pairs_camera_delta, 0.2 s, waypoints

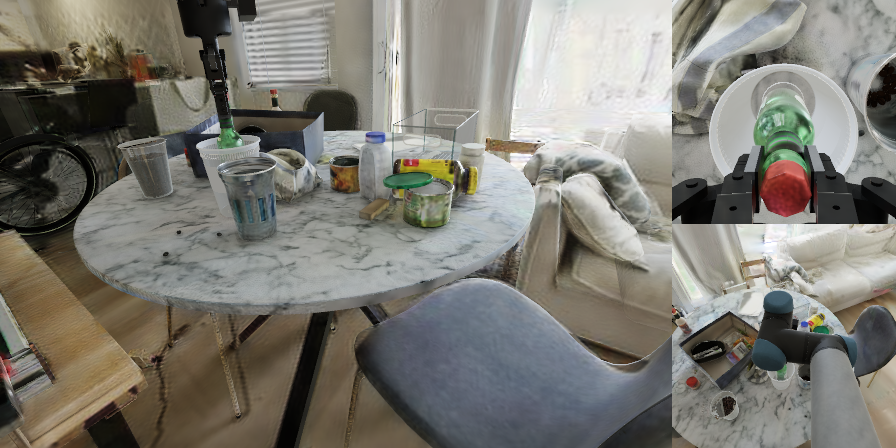R -202 -211 585, 5 89 45, 27 42 -86, 23. Camera 273, -5 -89 -46

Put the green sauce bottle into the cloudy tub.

position x=-1 y=+36 z=+19 rotation rx=+0.0 ry=-0.1 rz=+0.0 grip=-23
